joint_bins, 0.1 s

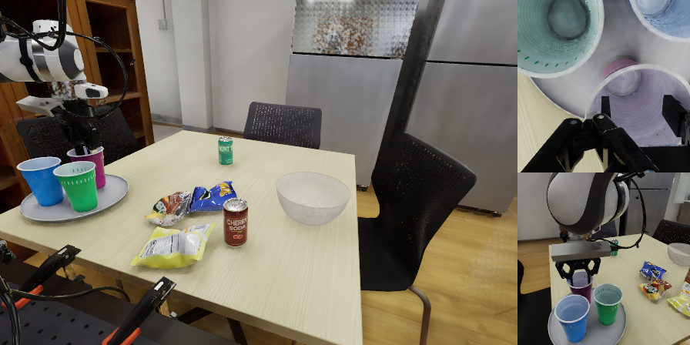R joints 30 37 5 -108 -6 144 45, 511 370 113, -1 -1 -100, 12 99 -1, 53. Camera -8 -325 420, 86 26 -43, 31 -95 4

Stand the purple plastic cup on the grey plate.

128 128 128 127 128 129 128 106
